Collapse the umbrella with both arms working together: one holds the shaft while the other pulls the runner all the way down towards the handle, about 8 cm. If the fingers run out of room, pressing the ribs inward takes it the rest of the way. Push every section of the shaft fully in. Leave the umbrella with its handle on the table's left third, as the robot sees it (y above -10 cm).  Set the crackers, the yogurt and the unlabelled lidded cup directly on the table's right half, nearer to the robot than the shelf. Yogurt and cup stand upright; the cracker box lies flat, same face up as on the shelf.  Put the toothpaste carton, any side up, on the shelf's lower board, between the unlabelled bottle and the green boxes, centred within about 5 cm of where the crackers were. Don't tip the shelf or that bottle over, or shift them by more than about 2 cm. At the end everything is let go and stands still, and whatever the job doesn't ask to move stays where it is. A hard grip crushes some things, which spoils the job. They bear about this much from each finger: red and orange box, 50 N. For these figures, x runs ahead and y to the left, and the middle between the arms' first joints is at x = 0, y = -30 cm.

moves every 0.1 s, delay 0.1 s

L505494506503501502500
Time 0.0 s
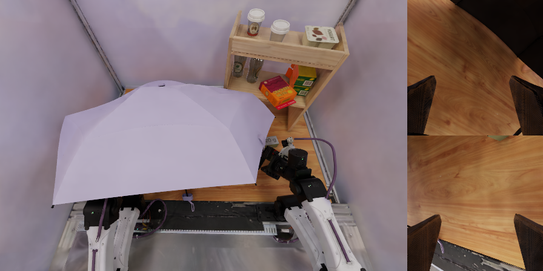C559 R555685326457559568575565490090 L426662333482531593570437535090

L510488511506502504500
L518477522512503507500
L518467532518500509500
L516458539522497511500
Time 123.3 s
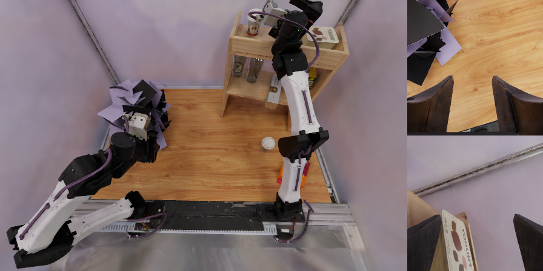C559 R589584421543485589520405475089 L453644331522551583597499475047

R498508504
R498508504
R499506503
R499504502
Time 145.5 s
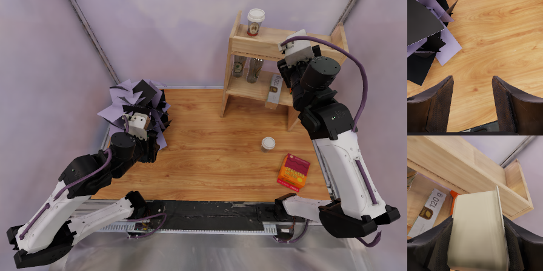C559 R574595371517503598579440488050 L453644331522551583597499475047

R486530496499502490490
R485532497498502490490
R485532497498502489490
R485532496498502489490
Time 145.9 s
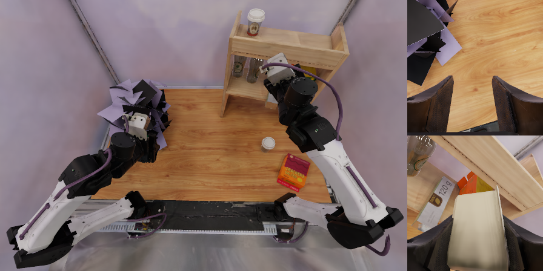C559 R570606368515505599574434492050 L453644331522551583597499475047

R485533496498501489490
R485534496498502490490
R486533496498502490490
R485534495497502490490
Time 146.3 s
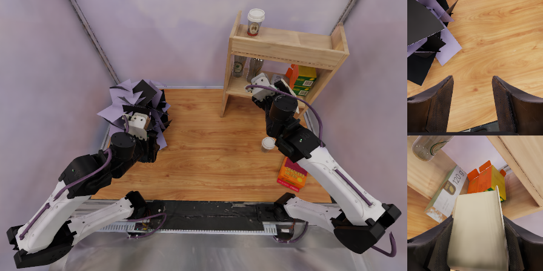C559 R563620366513509599567426497050 L453644331522551583597499475047

R485535495497502489490
R486535494497502489490
R486536494497502489490
R486536494497502490490
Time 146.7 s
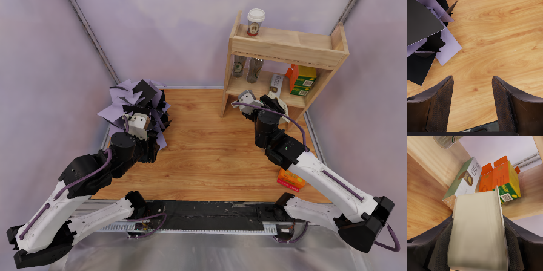C559 R558631364512512599561421502050 L453644331522551583597499475047

R486535495497502490490
R485538495497502490490
R484541496497503489490
R483546496496502488490
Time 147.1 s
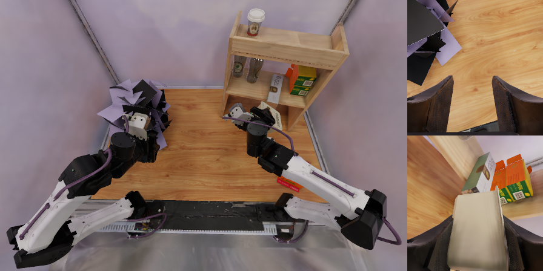C559 R554642361511514598555417506050 L453644331522551583597499475047

R488533498497503490490
R490532497498503491490
R489532496499503491490
R486542494498502489490
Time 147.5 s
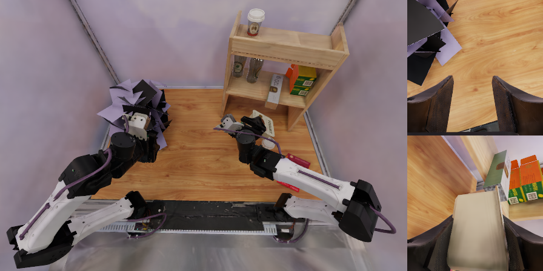C559 R549654359510517598549413510050 L453644331522551583597499475047

R489536496497502489490
R490534496498502490490
R490533496499503491490
R487542494499502490490
